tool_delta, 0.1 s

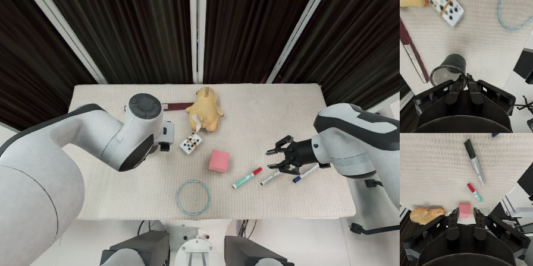R 269 719 176, -64 77 -1, 1 0 -100, 38. L -195 711 216, -26 97 0, 1 1 -100, 7. Camera 848, 1 93 36, 100 -2 0

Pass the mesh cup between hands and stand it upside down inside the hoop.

R500500500500500500501 L498504494499500500493
